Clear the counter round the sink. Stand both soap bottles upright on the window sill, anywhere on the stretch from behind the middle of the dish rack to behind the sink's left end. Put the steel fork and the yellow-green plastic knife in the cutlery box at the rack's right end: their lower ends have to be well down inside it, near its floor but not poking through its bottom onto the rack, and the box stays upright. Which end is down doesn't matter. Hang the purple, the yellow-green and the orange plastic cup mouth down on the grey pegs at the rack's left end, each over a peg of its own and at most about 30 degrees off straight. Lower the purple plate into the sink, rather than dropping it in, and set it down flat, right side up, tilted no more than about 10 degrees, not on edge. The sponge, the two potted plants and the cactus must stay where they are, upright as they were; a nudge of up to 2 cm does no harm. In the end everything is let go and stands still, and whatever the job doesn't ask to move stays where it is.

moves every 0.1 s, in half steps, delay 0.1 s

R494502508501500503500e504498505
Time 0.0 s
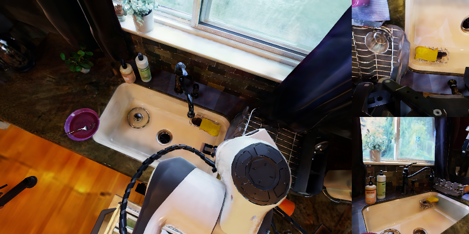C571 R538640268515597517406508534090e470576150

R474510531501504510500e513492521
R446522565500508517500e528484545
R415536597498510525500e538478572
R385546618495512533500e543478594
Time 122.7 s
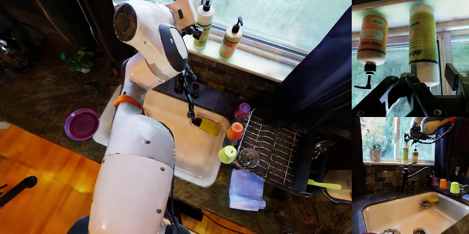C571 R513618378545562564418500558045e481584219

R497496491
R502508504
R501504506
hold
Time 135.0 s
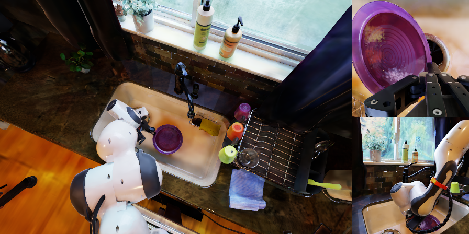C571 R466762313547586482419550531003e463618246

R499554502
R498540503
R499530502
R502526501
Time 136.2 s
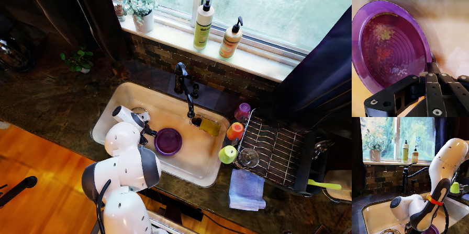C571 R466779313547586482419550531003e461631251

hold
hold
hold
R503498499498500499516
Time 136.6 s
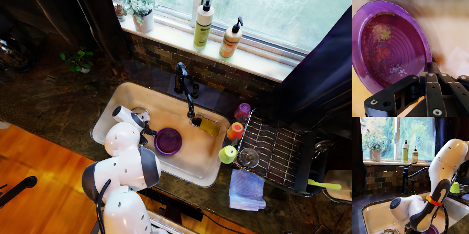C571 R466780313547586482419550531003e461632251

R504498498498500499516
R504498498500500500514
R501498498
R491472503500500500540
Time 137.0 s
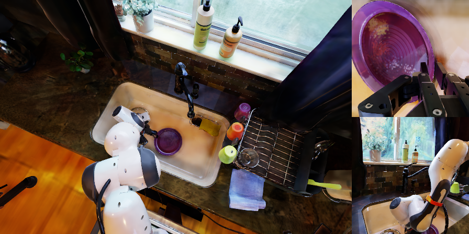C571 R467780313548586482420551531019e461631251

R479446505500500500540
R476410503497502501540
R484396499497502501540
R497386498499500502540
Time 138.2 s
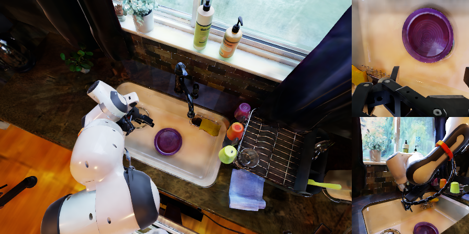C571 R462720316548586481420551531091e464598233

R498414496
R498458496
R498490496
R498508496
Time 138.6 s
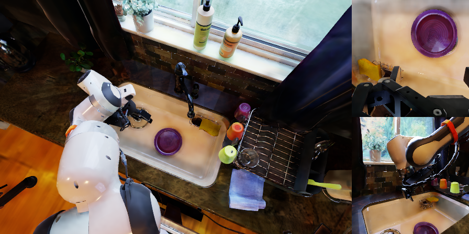C571 R462706315547586481420551531091e465592227

hold
hold
hold
hold
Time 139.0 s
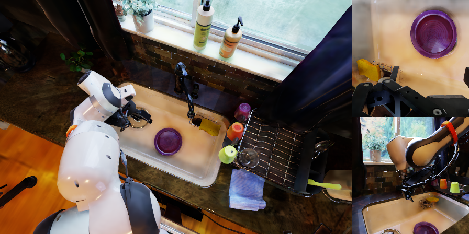C571 R462706315547586481420551531091e465593227

hold
hold
hold
hold
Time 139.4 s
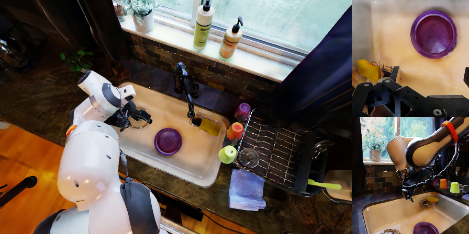C571 R461706315547586481420551531091e465593227

hold
hold
hold
hold
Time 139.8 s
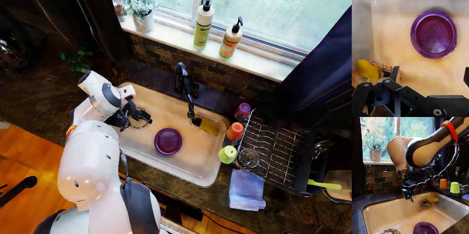C571 R461706315547586481420551531091e465592227

hold
hold
hold
hold
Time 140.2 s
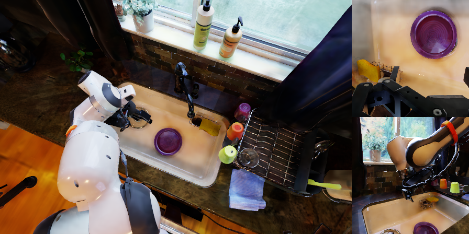C571 R461706315547586481420551531091e465592227

done
